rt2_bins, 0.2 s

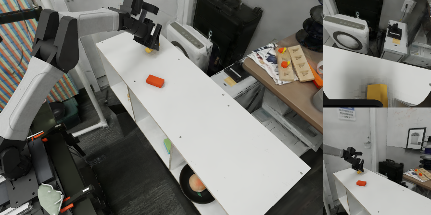R 592 281 322, 74 10 -67, 23 -97 12, 64. Camera 247 -348 897, 30 47 -83, 85 -53 0

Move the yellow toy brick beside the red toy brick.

0 127 127 126 128 129 128 173
